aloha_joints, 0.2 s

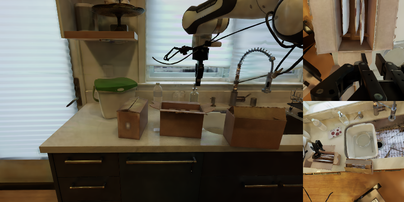R joints 9 13 -30 -85 7 97 111, 600 -181 269, 0 0 -100, 74 -68 0, 23. Camera 53 462 434, 79 -53 -30, -55 -83 0
[0.162, 0.226, -0.530, -1.489, 0.123, 1.693, 1.937, 0.26]

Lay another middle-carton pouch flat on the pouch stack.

[0.159, 0.238, -0.530, -1.483, 0.127, 1.695, 1.932, 0.26]
